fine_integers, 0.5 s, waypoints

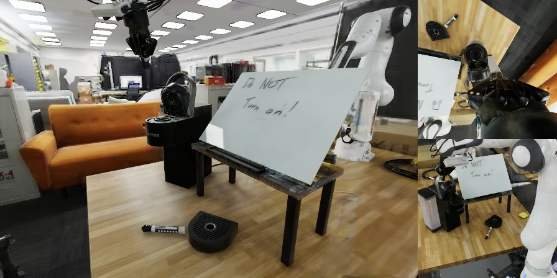R 630 146 455, 27 15 -95, -4 99 15, 0. Camera 195 -475 405, 75 60 -28, 63 -78 0
62999,14574,45465,-263,28573,2220,0

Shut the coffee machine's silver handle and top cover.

71866,10262,48640,-1390,27828,1070,0
